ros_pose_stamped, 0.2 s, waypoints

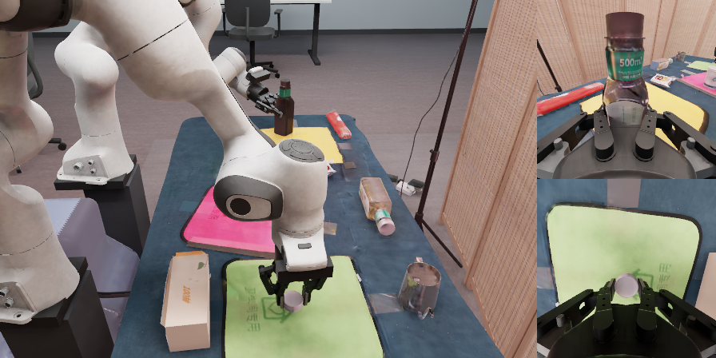R 523 -333 52, 0 2 -100, -100 -9 0, 37. L 574 528 92, 71 -62 -33, -65 -76 2, 50. Camera 447 -876 659, 4 85 -52, 100 -5 0
right_pose: {position: {x: 0.5225, y: -0.3326, z: 0.0522}, orientation: {x: -0.738, y: 0.675, z: 0.008, w: 0.007}}
right_gripper: {position: 0.0372}
left_pose: {position: {x: 0.5738, y: 0.5281, z: 0.0918}, orientation: {x: 0.767, y: -0.275, z: 0.540, w: 0.210}}
left_gripper: {position: 0.0502}

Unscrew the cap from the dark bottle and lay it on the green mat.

right_pose: {position: {x: 0.5346, y: -0.3312, z: 0.0322}, orientation: {x: -0.736, y: 0.677, z: 0.000, w: -0.001}}
right_gripper: {position: 0.0250}
left_pose: {position: {x: 0.5779, y: 0.5299, z: 0.0938}, orientation: {x: 0.767, y: -0.274, z: 0.543, w: 0.204}}
left_gripper: {position: 0.0296}
